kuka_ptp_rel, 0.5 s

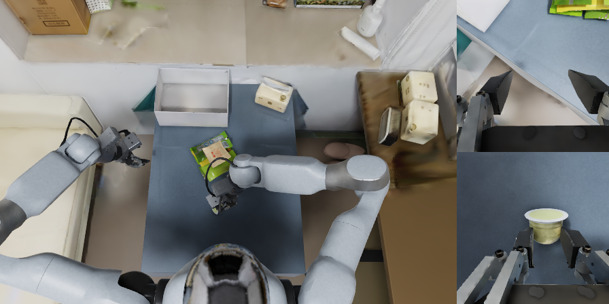R joints 23 60 -81 105 29 -32 -48, 317 22 28, -16 27 -95, 87 50 -1, 31. L joints -71 -25 127 -100 -73 21 30, 484 301 133, 29 -41 -86, -81 -59 1, 70. Camera 38 8 1307, 36 -2 -93, 1 -100 2

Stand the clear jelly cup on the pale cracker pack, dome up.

R: PTP_REL {A1 1.01, A2 0.25, A3 -1.50, A4 -0.05, A5 1.46, A6 0.96, A7 1.35}
R: GRIP(56.6)
L: GRIP(70.5)
